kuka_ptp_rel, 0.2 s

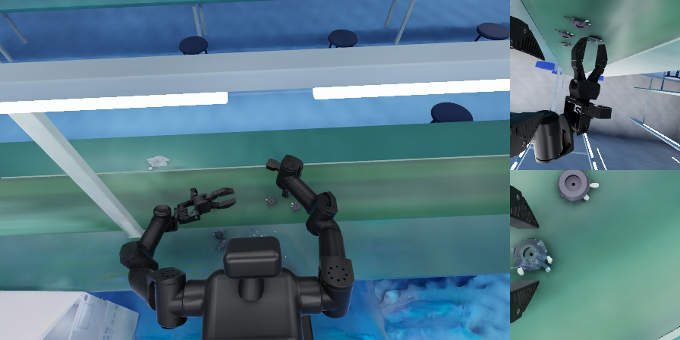R joints -67 -13 67 -46 12 60 74, 595 -193 18, 0 0 -100, 86 -50 0, 65. L joints -39 44 -46 -64 136 64 -16, 499 86 161, 24 -97 0, 17 4 99, 65. Camera -160 -26 1324, 57 0 -82, -3 -100 -3

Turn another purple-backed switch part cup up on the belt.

R: PTP_REL {A1 -0.88, A2 -3.58, A3 2.12, A4 -9.44, A5 1.20, A6 2.79, A7 4.25}
R: GRIP(65.9)
L: GRIP(65.7)
